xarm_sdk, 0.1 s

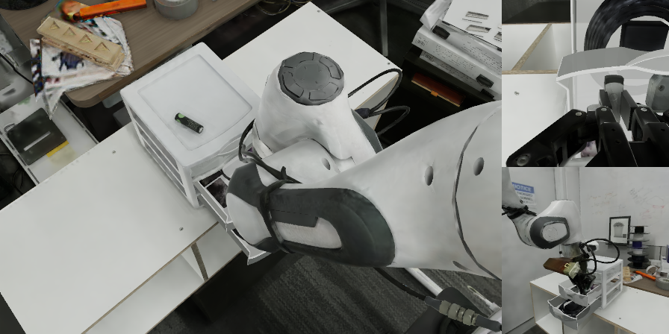R 562 -107 89, 19 -3 -98, 2 100 -3, 17. Camera 315 141 786, 35 -30 -89, -65 -76 0
arm.set_servo_cartesian([562.4, -107.0, 88.6, -178.2, 11.1, 179.1])
arm.set_gripper_position(160)

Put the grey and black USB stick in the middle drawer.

arm.set_servo_cartesian([560.9, -108.1, 90.5, -178.2, 11.1, 179.2])
arm.set_gripper_position(29)
